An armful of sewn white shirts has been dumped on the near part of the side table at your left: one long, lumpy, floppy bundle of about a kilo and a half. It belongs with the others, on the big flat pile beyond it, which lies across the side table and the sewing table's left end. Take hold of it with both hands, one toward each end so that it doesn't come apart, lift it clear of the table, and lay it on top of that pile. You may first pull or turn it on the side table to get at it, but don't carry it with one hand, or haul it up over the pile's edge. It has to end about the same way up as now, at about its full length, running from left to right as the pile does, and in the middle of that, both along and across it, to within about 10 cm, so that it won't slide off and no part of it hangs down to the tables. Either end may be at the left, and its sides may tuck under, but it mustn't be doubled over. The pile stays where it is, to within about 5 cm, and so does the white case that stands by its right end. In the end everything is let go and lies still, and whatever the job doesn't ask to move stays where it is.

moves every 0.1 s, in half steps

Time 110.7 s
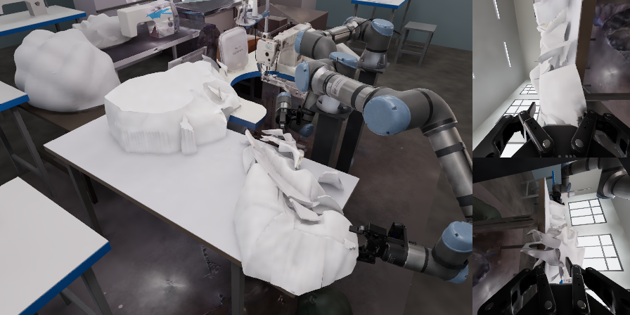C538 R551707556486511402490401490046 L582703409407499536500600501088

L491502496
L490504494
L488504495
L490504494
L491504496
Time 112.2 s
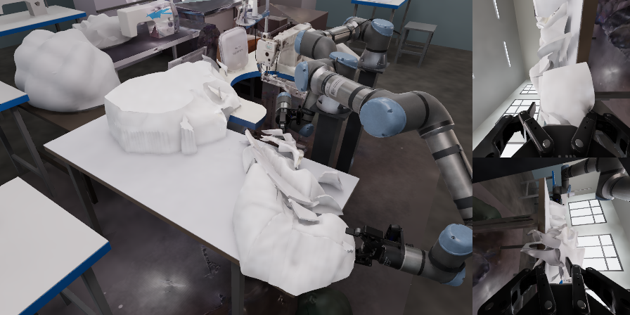C538 R551707556486511402490401490046 L578703407407499536500600500088

L496502497500500500460
L497502499500500500460
hold
L498504501500500500460
L498504501500500500460
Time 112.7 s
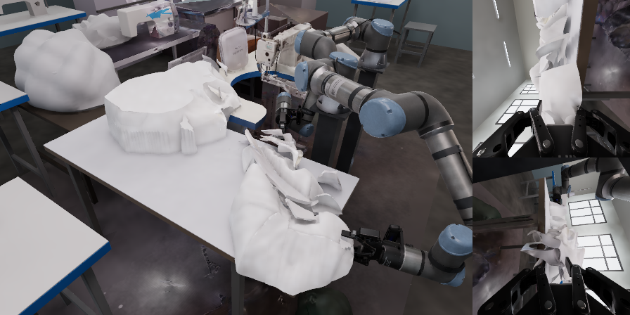C538 R551707556486511402490401490045 L578703406407500536500600500062

L498502501500500500460
L500502500500500500460
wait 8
R499496503 L500488504498500496490
R497494504502502499490 L498478510497500490490
R496492506 L497470513496500488490
R493488508504504498490 L497460513493500486490
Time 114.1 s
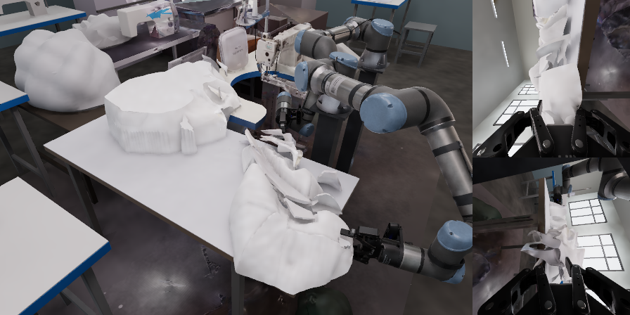C538 R552707556486512402489401490045 L578702407407502536502600500061

R492486511 L498458514492500484490
R490484512504504498490 L499454516492500484490
R490484512 L499454516492500484490
R490484512505502497490 L497452517492500484490
R492486511 L498458514493500486490
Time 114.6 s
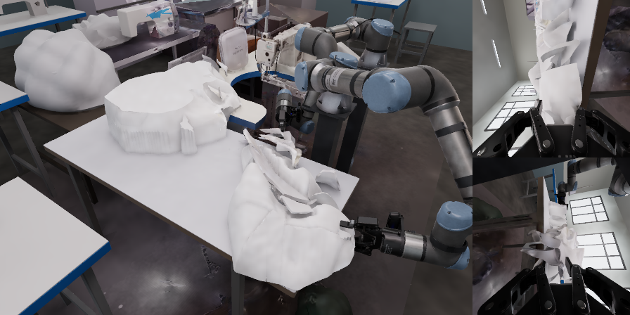C538 R551705558485514402488401488045 L577696410407511536510599496061

R492486511504502500490 L498458514493500486490
R494486510504502500490 L498458514492500484490
R492484511504504500490 L498456514492500484490
R492484511 L497454517491500482490
R492484511504504498490 L497454517492500484490
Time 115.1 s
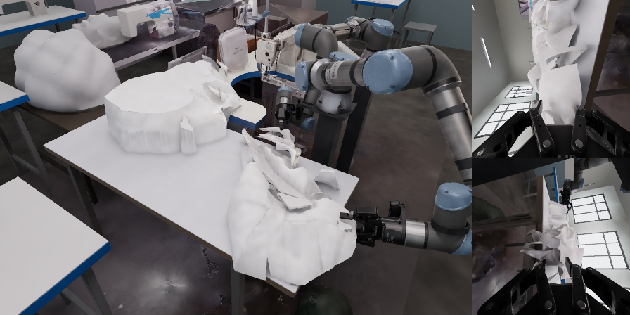C538 R550704559484517403487402485046 L577690412409520535518598492061

R492486511 L496458515493500486490
R492486511504502498490 L496460515493500486490
R492486511 L497462513494500488490
R493486508504502500490 L497464513494500488490
R493488508 L496466511494500488490
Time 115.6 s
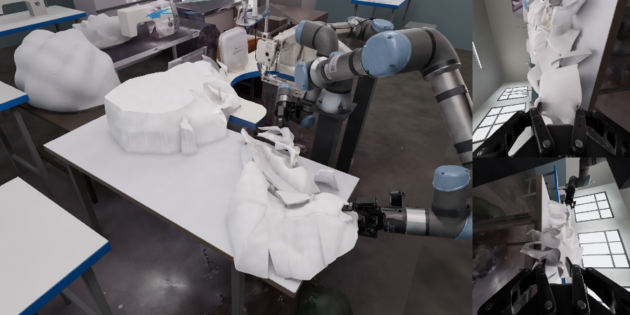C538 R549702561483519403486402484046 L577684414410528534525596488061

R495488507 L496468511495500489490
R495488507504502500490 L498472510495502489490
R495490507 L498474510495502491490
R495490507 L497476508495500491490
R495492507 L497478508496500493490
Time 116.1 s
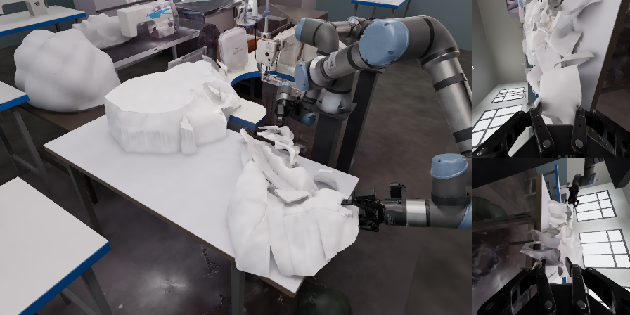C538 R548701561482520404486403482046 L576681416412533534530594486060

R494492505 L498478505496500493490
R496492504 L498482505497500495490
R496492504502502499490 L498484505497500495490
R497492504 L498486505
R497494504 L498486505497500495490
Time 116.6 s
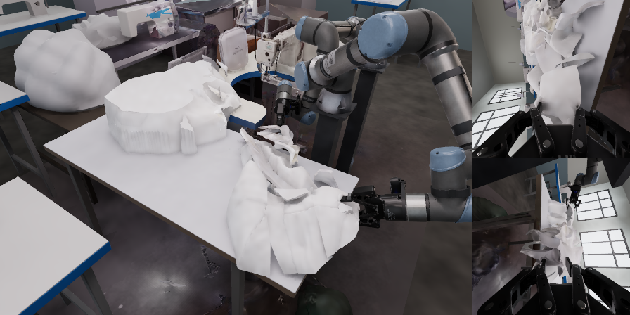C538 R548700562482521404485403481046 L576679417413536534533593485060

R497494504 L499486503
R497494504 L499486503
R497494504 L499488503498500496490
R496494502 L499488503
R496494502 L499490503498500496490
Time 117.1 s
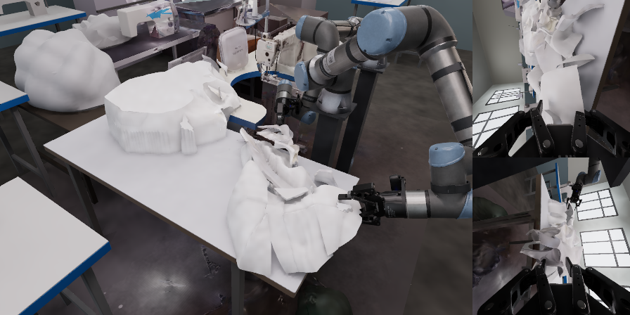C538 R548700562482522404485403481046 L576677417414538533534593484060

R496496502 L499490503
R496496502 L499490503498500496490
R497496504 L497488504
L497488504498500496490
R499498503502500499490 L497488504
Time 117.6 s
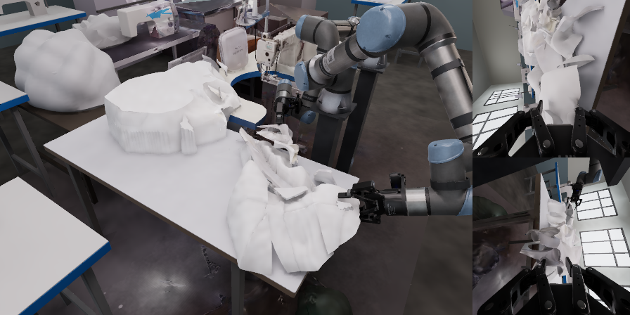C538 R547699563481522404485403481046 L576676418414539533536592483060

L499490503498500496490
L499490503
L499492503
L498494501
L498496501
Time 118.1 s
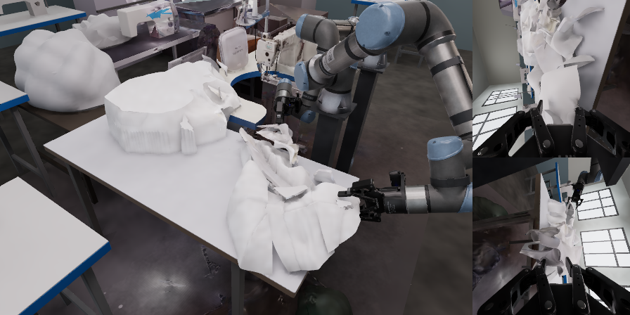C538 R547699563481522404485403480046 L576675418415540533537591483060

L500496500
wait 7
R500498500 L500498500
L499496498499500498490
L499496498
R498496501 L499494498
R498496501502502499490 L499492498
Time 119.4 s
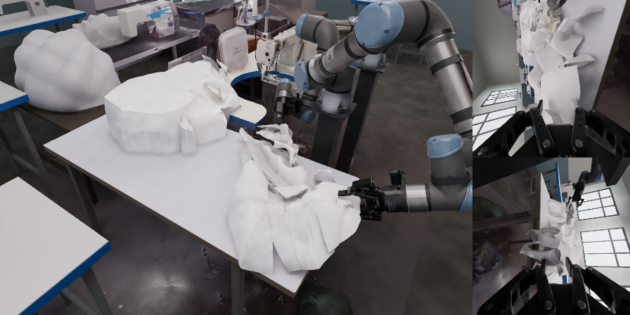C538 R547699563481522404485403480046 L576674418415541533537591483059

R498494501 L497492499498502496490
R498494501 L497492499
R498496501 L497492499
R498496501 L499492498
R498496501 L499492498
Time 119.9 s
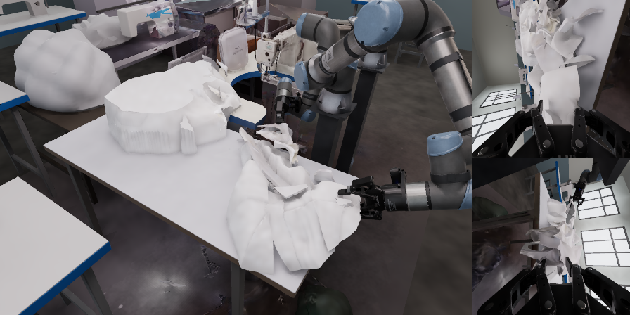C538 R547698563481523405484403480046 L576673418416542533538591482059

R498496501 L499492498499500498490
L499492498
L498490496
R498498501 L498492496500500496490
R498498501 L499492498
